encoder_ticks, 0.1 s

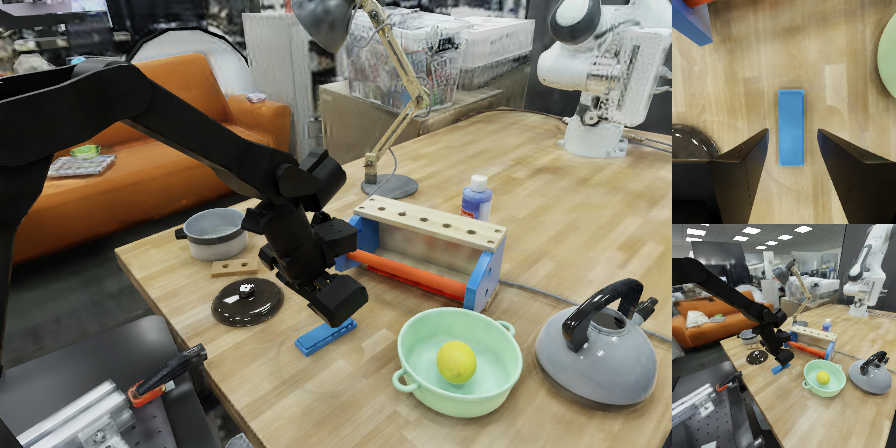R joints 7 116 75 -33 5 17, 425 36 60, 28 -5 -96, -19 -98 0, 44. Camera 96 -318 471, 63 61 -49, 68 -74 -5
2125,3368,2903,1672,2104,2238,44

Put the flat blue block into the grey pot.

2122,3390,2901,1694,2099,2232,45
